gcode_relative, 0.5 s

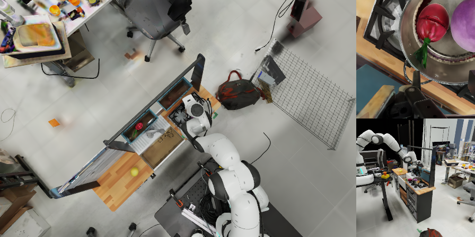R 703 -322 133, 24 -13 -96, -52 82 -24, 56. Camera 509 -46 1499, 14 -12 -98, -66 -75 0

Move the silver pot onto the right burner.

G91 G1 X4.3 Y8.7 Z-0.2 A2.2 B-3.6 C-20.6 S31.7
